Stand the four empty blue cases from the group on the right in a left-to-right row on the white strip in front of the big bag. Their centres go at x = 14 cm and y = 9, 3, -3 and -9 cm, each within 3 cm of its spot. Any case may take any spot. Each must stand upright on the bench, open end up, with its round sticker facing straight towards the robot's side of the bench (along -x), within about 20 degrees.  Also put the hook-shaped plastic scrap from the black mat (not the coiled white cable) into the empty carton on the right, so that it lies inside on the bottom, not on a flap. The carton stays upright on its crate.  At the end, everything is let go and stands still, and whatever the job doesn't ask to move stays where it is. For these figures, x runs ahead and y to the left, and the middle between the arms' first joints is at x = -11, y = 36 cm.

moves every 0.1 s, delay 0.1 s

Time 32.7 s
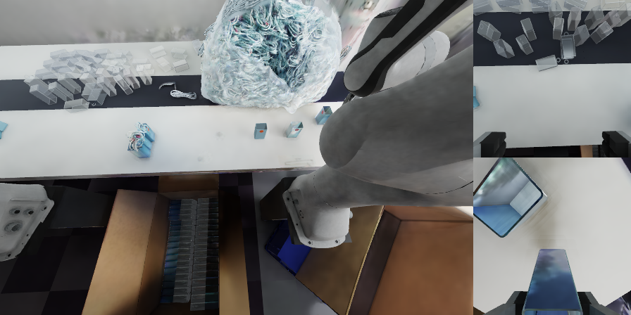C566 R608610344525594477568500573029e572467297 L322553345501600500600499500079e323468230

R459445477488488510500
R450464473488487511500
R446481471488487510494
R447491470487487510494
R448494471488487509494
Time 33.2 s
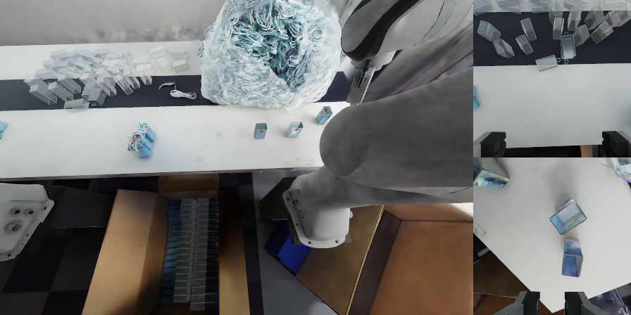C566 R595594341521592467557516581014e565462278 L322553345501600500600499500079e323468230

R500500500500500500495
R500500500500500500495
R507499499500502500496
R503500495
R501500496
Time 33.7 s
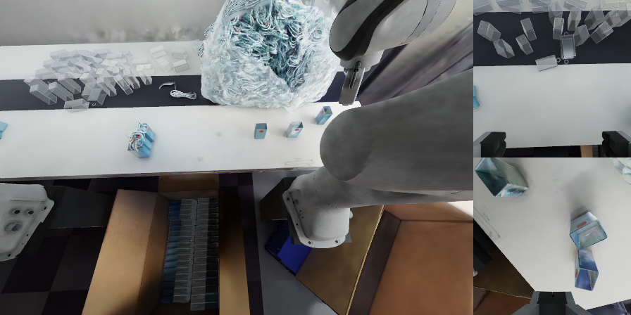C566 R590595340521591465554519582000e564462277 L322553345501600500600499500079e323468230

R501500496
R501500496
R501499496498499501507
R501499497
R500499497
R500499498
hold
